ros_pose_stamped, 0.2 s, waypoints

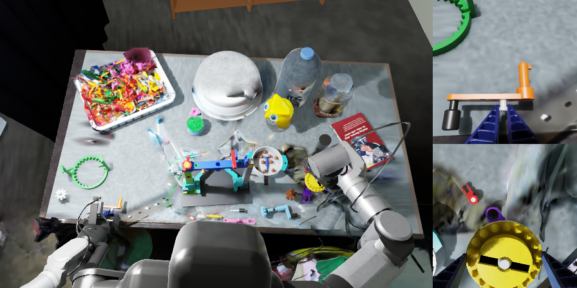R 441 -386 145, 16 -18 -97, -72 -69 1, 82. L 299 375 52, 71 -3 -70, -1 -100 3, 11. Camera 39 -12 1326, 40 0 -91, 5 -100 2
right_pose: {position: {x: 0.4407, y: -0.3862, z: 0.1454}, orientation: {x: 0.913, y: -0.389, z: 0.108, w: 0.053}}
right_gripper: {position: 0.0823}
left_pose: {position: {x: 0.2990, y: 0.3752, z: 0.0521}, orientation: {x: 0.922, y: 0.001, z: 0.388, w: 0.017}}
left_gripper: {position: 0.0111}

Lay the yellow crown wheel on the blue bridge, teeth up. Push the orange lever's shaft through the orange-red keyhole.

right_pose: {position: {x: 0.4429, y: -0.3846, z: 0.1624}, orientation: {x: 0.913, y: -0.390, z: 0.111, w: 0.051}}
right_gripper: {position: 0.0669}
left_pose: {position: {x: 0.2990, y: 0.3752, z: 0.0521}, orientation: {x: 0.921, y: 0.002, z: 0.388, w: 0.017}}
left_gripper: {position: 0.0000}
